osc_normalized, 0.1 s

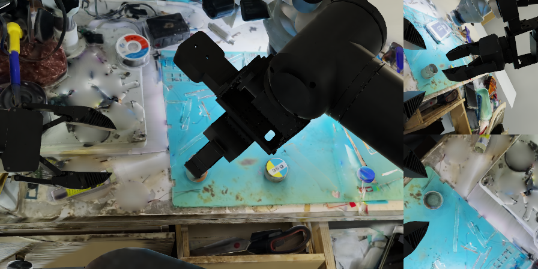R 481 16 78, 12 25 -96, 90 -43 0, 59. L 411 148 125, 37 -88 -30, -87 -22 -43, 58. Camera 0 10 872, 54 3 -84, 26 -96 14

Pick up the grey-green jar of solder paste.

[0.003, 0.005, -0.029, 0.003, 0.003, 0.000, -0.24, 0.000, 0.000, 0.000, 0.000, 0.000, 0.000, -0.22]
